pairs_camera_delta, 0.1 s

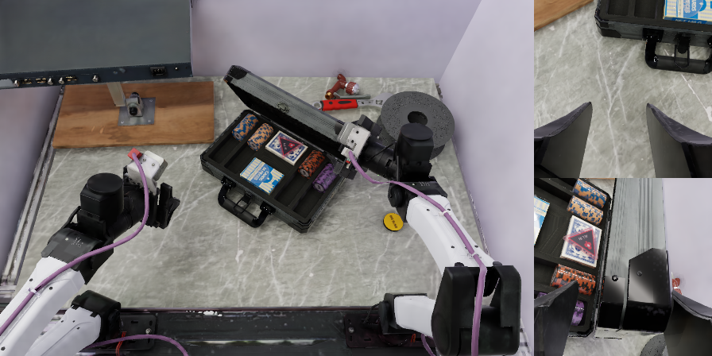R 159 -81 927, -74 -44 51, 43 -89 -13, 74. L -218 38 896, 43 -43 79, 87 43 -24, 53. Camera 958, 2 -51 -86

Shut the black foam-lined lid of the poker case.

R: position x=-14 y=+47 z=+20 rotation rx=+5.4 ry=+5.0 rz=-10.8 grip=+1 | L: rotation rx=+0.0 ry=+0.1 rz=+0.0 grip=-1
